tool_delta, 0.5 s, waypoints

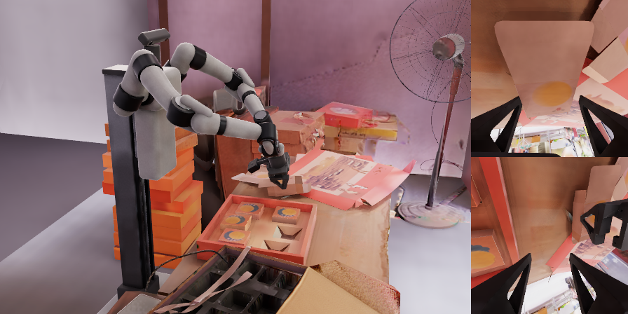R 174 705 1682, 28 90 34, 13 -39 91, 58. L 182 761 1841, 35 93 12, 7 -15 99, 88. Camera 824, 0 34 94, 100 0 0

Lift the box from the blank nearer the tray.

R500500500500500500501 L510495519516500496502
